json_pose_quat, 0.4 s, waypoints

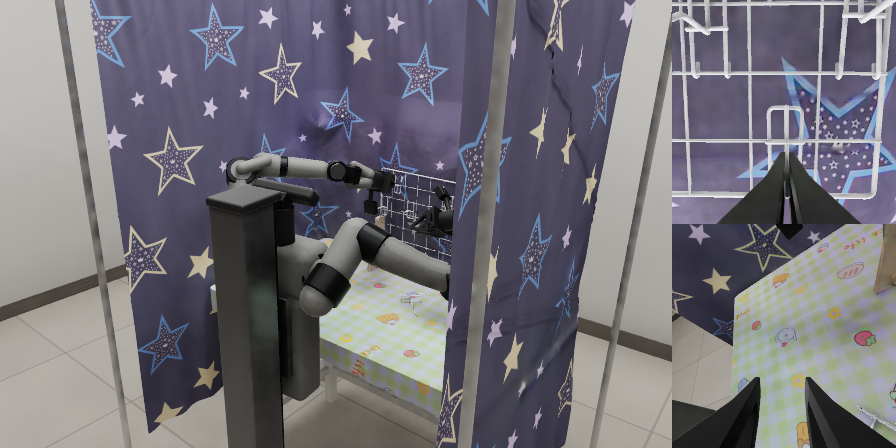R 480 -134 266, -2 91 -41, 83 -22 -52, 28. L 652 49 329, 93 -10 -34, 11 99 0, 2. Base. Camera -954 -837 857, 77 53 -34, 57 -82 0
{"right": {"position": [0.480, -0.134, 0.266], "rotation": [0.483, -0.740, -0.398, -0.245], "gripper": 0.028}, "left": {"position": [0.652, 0.049, 0.329], "rotation": [0.573, 0.043, 0.818, -0.033], "gripper": 0.002}, "base": [0.000, 0.000, 0.000]}

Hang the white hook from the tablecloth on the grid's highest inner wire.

{"right": {"position": [0.481, -0.135, 0.266], "rotation": [0.480, -0.743, -0.397, -0.246], "gripper": 0.030}, "left": {"position": [0.652, 0.046, 0.316], "rotation": [0.569, 0.048, 0.821, -0.033], "gripper": 0.000}}
